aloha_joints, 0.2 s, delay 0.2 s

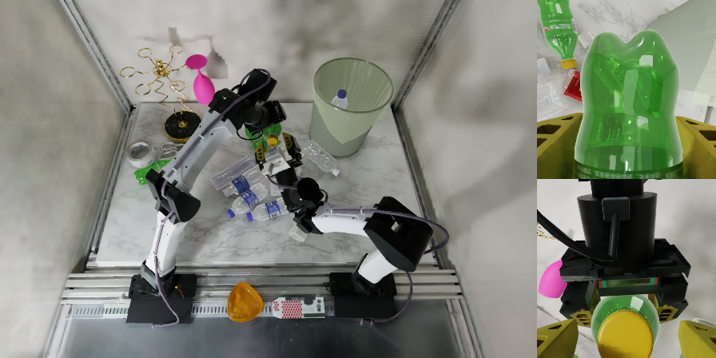R joints 53 89 37 72 31 -39, 331 -29 313, 90 31 30, 16 -88 45, 62. L joints -38 125 143 -70 -3 -56, 423 -24 284, 51 -35 -79, 17 -85 49, 56. Camera -166 -6 965, 50 -1 -87, -1 -100 1
[-0.667, 2.181, 2.495, -1.220, -0.056, -0.976, 0.60, 0.928, 1.552, 0.654, 1.255, 0.536, -0.681, 0.67]

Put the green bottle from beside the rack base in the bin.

[-0.667, 2.181, 2.495, -1.220, -0.056, -0.976, 0.49, 0.925, 1.562, 0.662, 1.247, 0.525, -0.673, 0.67]
